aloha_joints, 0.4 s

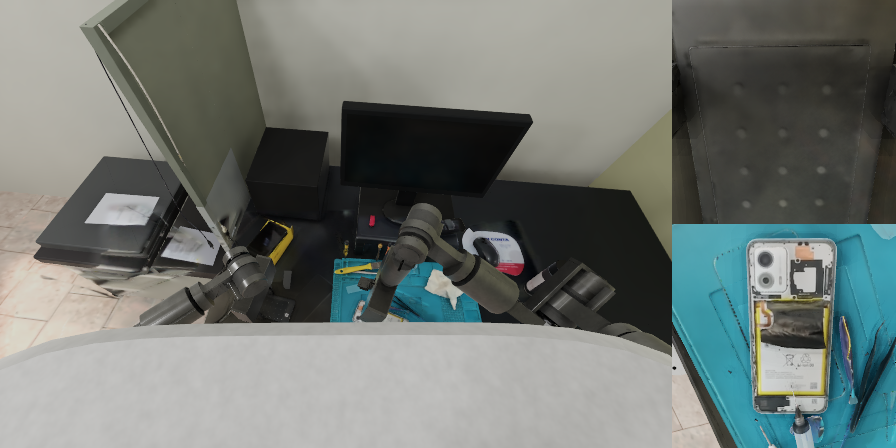R joints 138 -85 -144 -92 44 107 -3, 327 -96 146, 5 12 -99, 91 -41 0, 94. L joints -96 -88 143 -91 -6 93 -128, 366 222 12, 0 0 -100, 96 -27 0, 72. Torso joints 371. Base. Camera 63 0 910, 56 0 -83, 0 -100 0
[-1.673, -1.529, 2.504, -1.594, -0.110, 1.621, -2.231, 0.77, 2.400, -1.481, -2.514, -1.598, 0.774, 1.860, -0.061, 1.00, 0.371, 0.000, 0.000, 0.000]

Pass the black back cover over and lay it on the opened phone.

[-1.679, -1.528, 2.505, -1.664, -0.118, 1.694, -2.242, 0.71, 2.400, -1.481, -2.514, -1.598, 0.774, 1.860, -0.061, 1.00, 0.371, 0.000, 0.000, 0.000]
